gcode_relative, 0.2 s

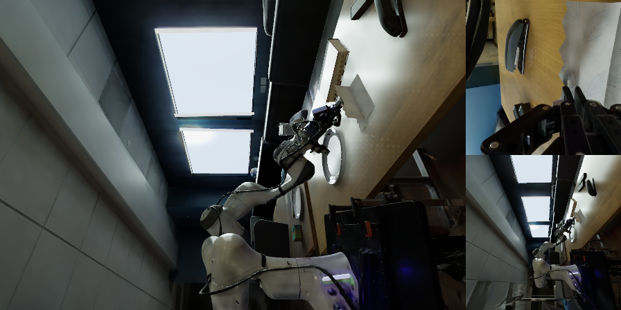R 583 48 72, 38 -81 -45, -20 40 -89, 8. Camera 136 -858 442, 27 96 2, 1 2 -100

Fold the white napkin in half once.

G91 G1 X-0.1 Y0.4 Z0.0 A0.0 B0.0 C0.0 S0.2
